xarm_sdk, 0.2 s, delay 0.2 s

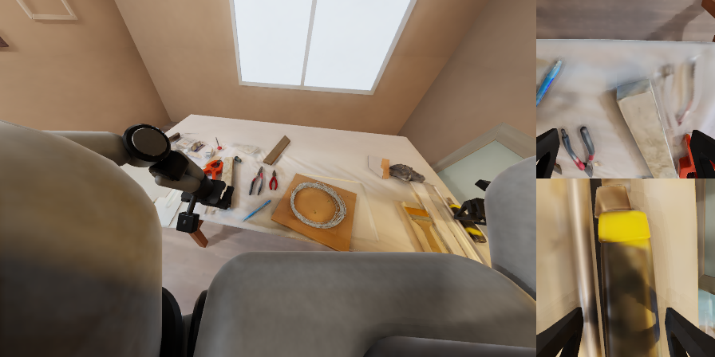R 335 -649 25, 25 -8 -97, -31 -95 -1, 55. L 339 224 112, 25 -6 -97, 20 98 -1, 89. Base. Camera 64 60 502, 70 0 -72, 1 -100 1
right.set_servo_cartesian([335.0, -648.7, 25.1, -179.7, -15.1, -18.0])
right.set_gripper_position(516)
left.set_servo_cartesian([339.3, 224.2, 112.1, -179.2, 14.9, 168.6])
left.set_gripper_position(840)
base.move(0.0, 0.0, 0.0)

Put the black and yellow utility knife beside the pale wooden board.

right.set_servo_cartesian([336.4, -649.2, 24.1, -180.0, -15.3, -17.8])
right.set_gripper_position(530)
left.set_servo_cartesian([339.4, 224.2, 112.0, -179.3, 14.9, 168.5])
left.set_gripper_position(850)
